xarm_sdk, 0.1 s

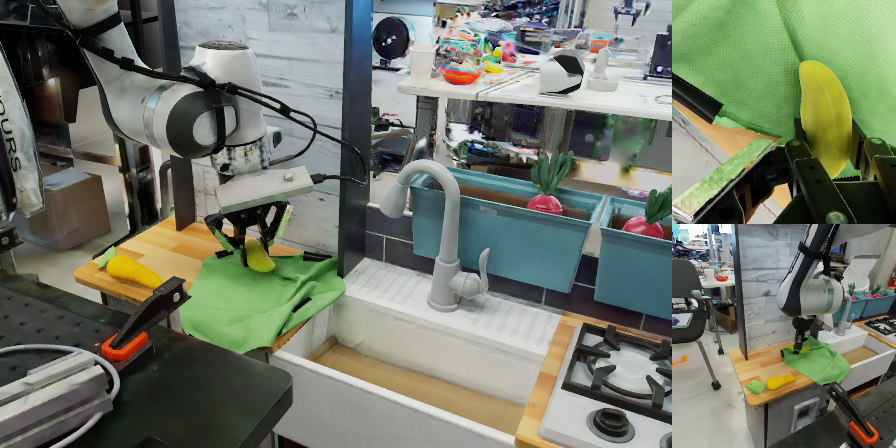R 663 14 23, 11 0 -99, -80 60 -8, 28. Camera -37 -529 525, 78 44 -45, 49 -87 0
arm.set_servo_cartesian([662.8, 14.2, 23.0, -175.2, 3.8, -126.6])
arm.set_gripper_position(285)

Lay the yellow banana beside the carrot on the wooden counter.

arm.set_servo_cartesian([656.6, 17.2, 48.7, -175.5, 3.4, -126.0])
arm.set_gripper_position(0)
